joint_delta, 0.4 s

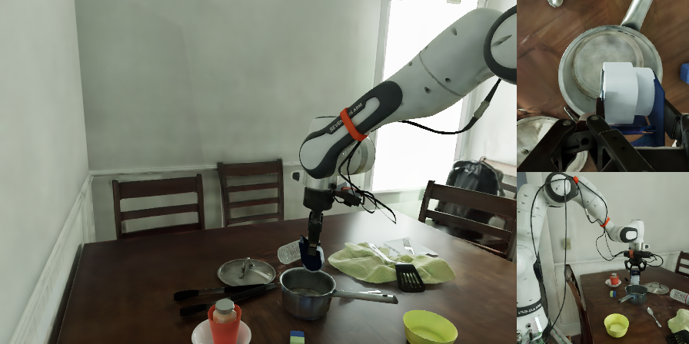R joints -27 19 8 -113 1 134 -46, 583 -201 189, 3 3 -100, -44 90 1, 55. Camera 185 565 578, 60 -77 -22, -79 -62 3

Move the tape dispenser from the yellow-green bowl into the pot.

R512533489529476491534460
